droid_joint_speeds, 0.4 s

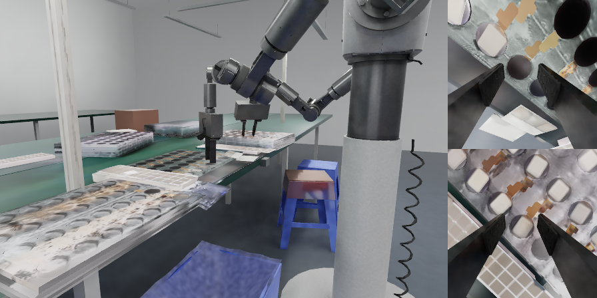R joints 139 -80 -102 -83 -3 117 51, 558 -416 72, 25 -30 -92, -77 -64 0, 47. L joints -136 -114 149 -50 -28 93 -104, 543 24 30, 0 0 -100, 71 -70 0, 47. Camera 30 966 266, 43 -88 -18, -90 -43 -1

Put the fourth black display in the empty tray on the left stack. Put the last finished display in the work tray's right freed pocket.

[-0.04, 0.00, 0.00, 0.02, 0.00, -0.05, 0.01, 0.51, 0.01, -0.01, 0.01, 0.07, 0.01, -0.06, 0.02, 0.51]
